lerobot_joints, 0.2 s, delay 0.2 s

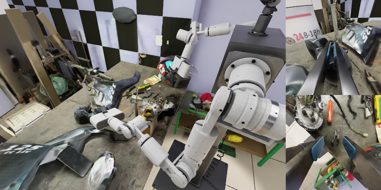R joints -17 84 20 -102 66 99 37, 333 -90 134, 17 21 -96, 77 -63 0, 44. L joints -93 -83 104 -102 -11 29 11, 640 360 100, 92 -29 -27, -33 -93 -15, 6. Camera 87 747 696, 41 -67 -62, -86 -51 0
{"right_j1.pos": -17.4, "right_j2.pos": 84.2, "right_j3.pos": 20.4, "right_j4.pos": -102.3, "right_j5.pos": 65.7, "right_j6.pos": 98.8, "right_j7.pos": 37.3, "right_grip.pos": 47, "left_j1.pos": -93.3, "left_j2.pos": -82.6, "left_j3.pos": 104.5, "left_j4.pos": -101.9, "left_j5.pos": -10.5, "left_j6.pos": 28.6, "left_j7.pos": 11.4, "left_grip.pos": 6}

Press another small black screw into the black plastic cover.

{"right_j1.pos": -17.4, "right_j2.pos": 84.2, "right_j3.pos": 20.4, "right_j4.pos": -102.3, "right_j5.pos": 65.7, "right_j6.pos": 98.8, "right_j7.pos": 37.3, "right_grip.pos": 48, "left_j1.pos": -93.3, "left_j2.pos": -82.7, "left_j3.pos": 104.5, "left_j4.pos": -102.6, "left_j5.pos": -10.3, "left_j6.pos": 29.4, "left_j7.pos": 11.3, "left_grip.pos": 2}
